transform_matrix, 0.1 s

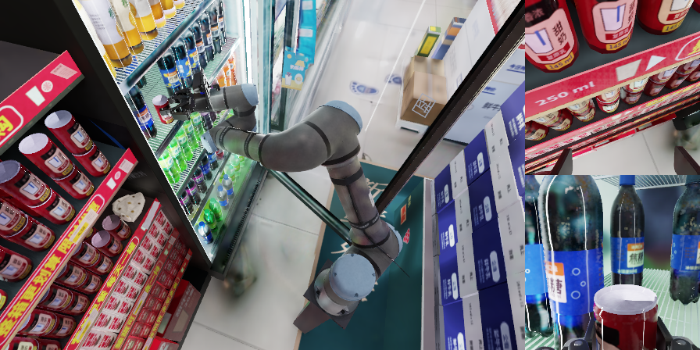R 791 -345 1290, 72 69 -11, 69 -72 0, 51. L 368 364 1355, 48 1 -88, 1 -100 0, 88. Camera 76 3 1936, 35 -44 -83, -78 -63 0
right matrix: 0.078 0.692 0.718 0.791 0.074 -0.722 0.688 -0.345 0.994 0.000 -0.107 1.290; gripper: 0.051
left matrix: 0.876 0.008 0.482 0.368 0.005 -1.000 0.007 0.364 0.482 -0.004 -0.876 1.355; gripper: 0.088

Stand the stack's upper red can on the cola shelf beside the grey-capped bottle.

right matrix: 0.076 0.691 0.718 0.808 0.074 -0.722 0.687 -0.338 0.994 0.001 -0.107 1.273; gripper: 0.011
